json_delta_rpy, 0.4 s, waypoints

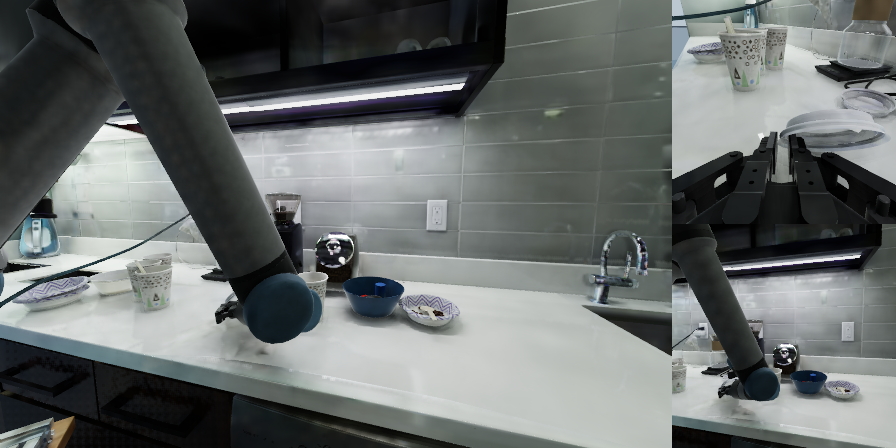R 369 316 42, -34 90 -26, 94 35 1, 10. Camera 307 -313 310, 52 85 -10, 85 -52 0

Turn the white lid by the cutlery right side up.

{"arm": {"position": {"x": -0.9, "y": -1.2, "z": -3.9}, "rotation": {"roll": 0.1, "pitch": 0.6, "yaw": -0.2}, "grip": 0.35}}
